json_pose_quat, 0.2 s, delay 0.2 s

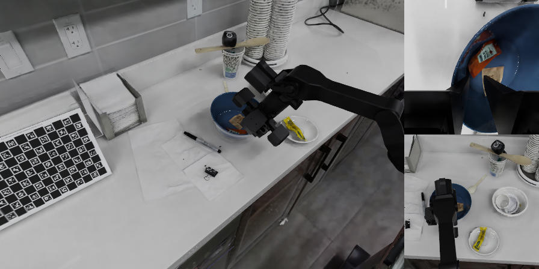R 547 108 45, 41 5 -91, 90 12 42, 22. Camera 210 570 605, 53 -43 -74, -62 -78 1
{"arm": {"position": [0.547, 0.108, 0.045], "rotation": [0.143, 0.643, 0.736, 0.158], "gripper": 0.022}}

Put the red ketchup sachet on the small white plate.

{"arm": {"position": [0.545, 0.108, 0.036], "rotation": [0.138, 0.644, 0.737, 0.152]}}
